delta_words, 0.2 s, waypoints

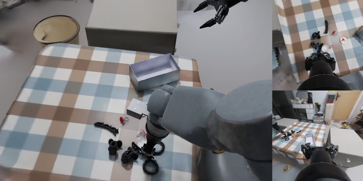R 236 646 875, -81 58 -8, -10 0 100, 101. L 36 819 396, -13 99 6, 39 0 92, 18. Camera 851, 0 78 63, 100 0 0

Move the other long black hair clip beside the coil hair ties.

L right 5 up 5 cw 4 close 18
